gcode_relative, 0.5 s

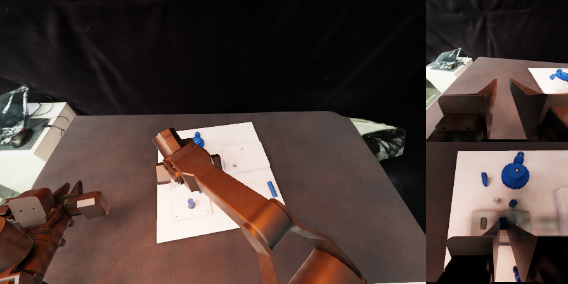R 437 42 33, 48 7 -87, 15 -99 0, 9. L 340 313 138, 93 18 -31, 19 -98 0, 23. Camera 164 -24 556, 59 -2 -81, -2 -100 1

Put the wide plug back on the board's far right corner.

T1 G91 G1 X-0.2 Y-0.1 Z19.1 A0.0 B0.0 C-0.1 S1.6
